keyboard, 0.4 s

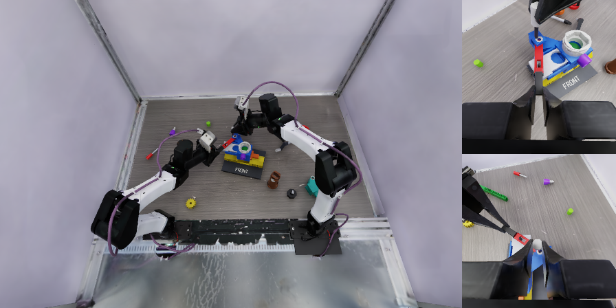R -12 756 545, -91 36 20, 22 1 98, 17. L -88 816 470, 67 34 66, 70 0 -72, 14. Camera 956, -3 87 49, 100 3 0

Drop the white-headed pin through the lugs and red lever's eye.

R> x17 L> x14
